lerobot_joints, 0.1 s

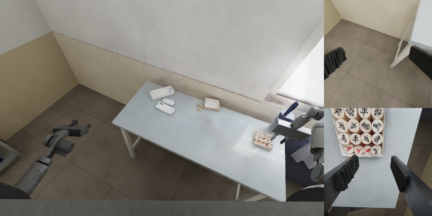R joints 115 -50 -54 -53 6 93 -7, 544 -757 114, 0 0 -100, -43 -90 0, 50. L joints 84 81 -93 -80 11 42 -17, 629 528 132, 74 -1 -68, -3 -100 -1, 96. Torso joints 239. Base. Camera 62 -2 1008, 64 -1 -77, 1 -100 1
{"right_j1.pos": 115.2, "right_j2.pos": -50.2, "right_j3.pos": -53.7, "right_j4.pos": -52.9, "right_j5.pos": 6.4, "right_j6.pos": 93.2, "right_j7.pos": -7.1, "right_grip.pos": 52, "left_j1.pos": 83.9, "left_j2.pos": 80.5, "left_j3.pos": -92.6, "left_j4.pos": -80.1, "left_j5.pos": 11.4, "left_j6.pos": 42.5, "left_j7.pos": -17.5, "left_grip.pos": 100, "t1.pos": 238.9, "forward.pos": 0.0, "left.pos": 0.0, "turn_left.pos": 0.0}

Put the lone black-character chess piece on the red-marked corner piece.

{"done": true}
